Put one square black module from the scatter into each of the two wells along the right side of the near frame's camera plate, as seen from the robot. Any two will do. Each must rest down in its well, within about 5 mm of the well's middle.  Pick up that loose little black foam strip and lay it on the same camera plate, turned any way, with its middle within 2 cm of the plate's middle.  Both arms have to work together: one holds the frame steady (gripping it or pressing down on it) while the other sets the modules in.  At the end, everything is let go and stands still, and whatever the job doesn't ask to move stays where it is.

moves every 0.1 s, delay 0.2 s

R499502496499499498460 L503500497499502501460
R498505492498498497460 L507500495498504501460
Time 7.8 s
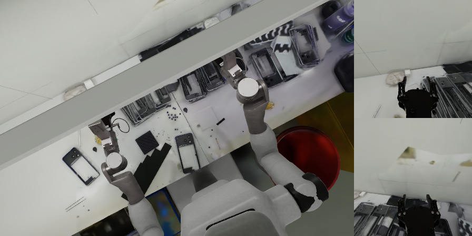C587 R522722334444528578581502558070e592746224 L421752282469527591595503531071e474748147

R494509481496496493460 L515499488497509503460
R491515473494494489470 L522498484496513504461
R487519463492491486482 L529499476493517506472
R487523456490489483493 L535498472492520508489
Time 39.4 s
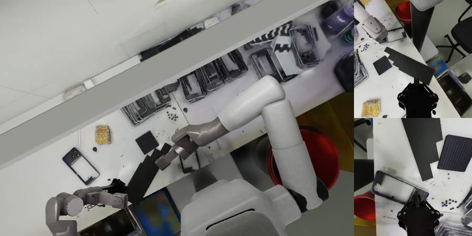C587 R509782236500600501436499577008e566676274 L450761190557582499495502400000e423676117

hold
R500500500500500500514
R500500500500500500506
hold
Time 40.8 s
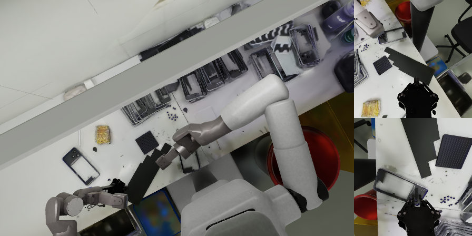C587 R511777237499600497438501579015e573671275 L450761190557582499495502400000e423676117

R535473537498508506500
R537473537497509506500
R535474535497509505500
R533476534497509505500
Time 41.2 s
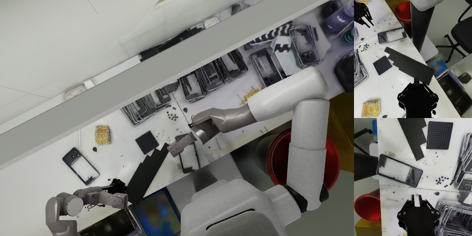C587 R524766251491599494446500584015e593659275 L450761190557582499495502400000e423676117

R523482524498506504500e552502488
R515488517499504503500e537510491
R505494504499502502500
R502498500
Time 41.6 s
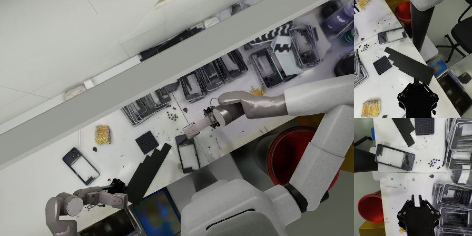C587 R534759261486599493454500589015e612656271 L450761190557582499495502400000e423676117

hold
hold
hold
hold
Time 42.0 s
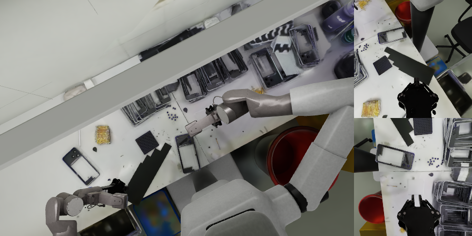C587 R535759261486599492454500589015e615657271 L450761190557582499495502400000e423676117

hold
hold
hold
hold
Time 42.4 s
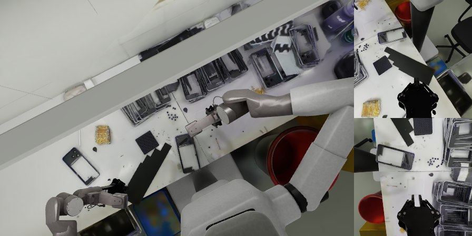C587 R535759261485599493454500589015e616657271 L450761190557582499495502400000e423676117

hold
hold
hold
hold
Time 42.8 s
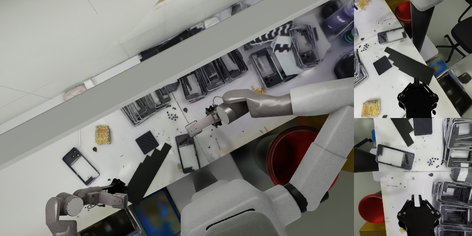C587 R535759261485599493454500589015e616657271 L450761190557582499495502400000e423676117

hold
hold
hold
hold
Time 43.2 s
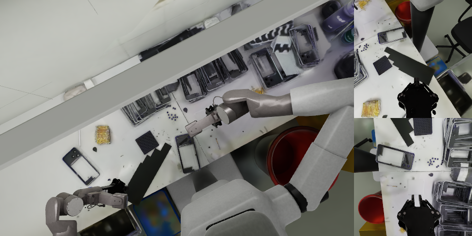C587 R535759261485599493454500589014e616657271 L450761190557582499495502400000e423676117

done
